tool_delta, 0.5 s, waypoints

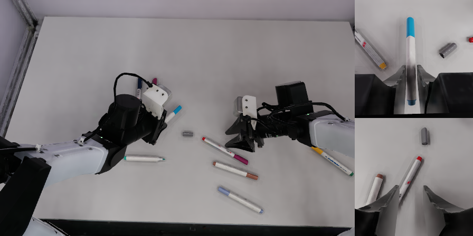R 139 720 314, -89 45 7, 8 0 100, 31. L -45 730 363, 57 53 63, 76 -4 -65, 12. Camera 780, 0 89 46, 100 0 0

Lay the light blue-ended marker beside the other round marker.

R500501502501501501501 L541460556557508472488
